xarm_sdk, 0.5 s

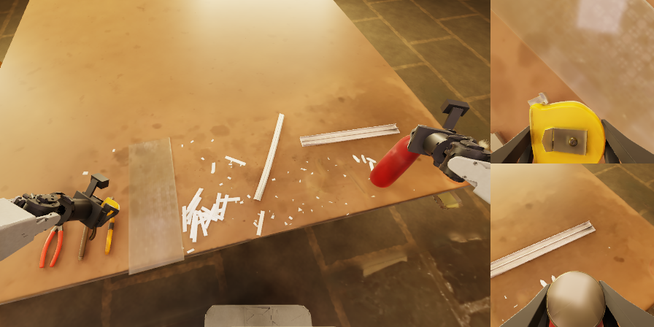R 576 -425 282, 78 -25 -57, -30 -95 1, 40. L 434 487 92, 38 -23 -90, -51 -86 0, 54. Base. Head 0 58. Camera 159 63 810, 52 0 -85, 0 -100 0
right.set_servo_cartesian([576.0, -425.1, 282.0, 178.5, -55.4, -16.1])
right.set_gripper_position(373)
left.set_servo_cartesian([433.5, 487.1, 91.7, 179.7, -26.1, -30.3])
left.set_gripper_position(509)
base.move(0.0, 0.0, 0.0)
head.move(0.0, 57.7)

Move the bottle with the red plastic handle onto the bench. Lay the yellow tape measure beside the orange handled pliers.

right.set_servo_cartesian([576.6, -389.6, 277.1, 179.1, -55.0, -14.5])
right.set_gripper_position(0)
left.set_servo_cartesian([417.1, 558.7, 89.6, 179.6, -25.9, -28.3])
left.set_gripper_position(122)
base.move(0.0, -0.1, 0.0)
